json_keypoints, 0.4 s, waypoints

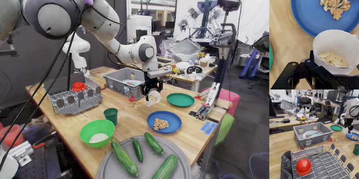R 717 1 104, -2 -17 -99, -98 18 -1, 71. Camera 235 -523 502, 51 75 -43, 81 -58 -5
{"arm": {"points": [719.3, 21.2, 222.3, 761.3, -7.0, 104.4, 671.7, 8.9, 103.7]}}

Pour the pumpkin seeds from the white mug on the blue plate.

{"arm": {"points": [720.0, 21.4, 220.4, 742.4, -3.2, 102.3, 691.8, 5.9, 102.0]}}
